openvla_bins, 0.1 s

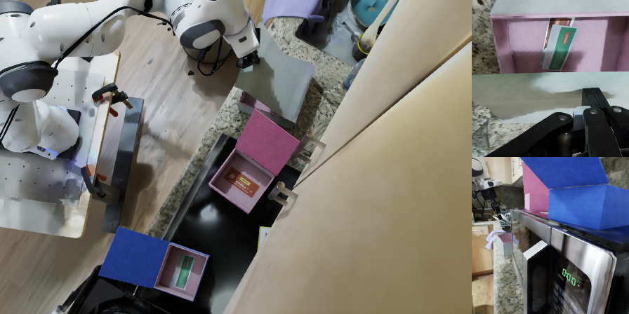R 57 -278 1365, 31 29 91, 37 -91 17, 0. Camera 1517, 0 -17 -99

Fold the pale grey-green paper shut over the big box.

122 128 142 130 123 129 1
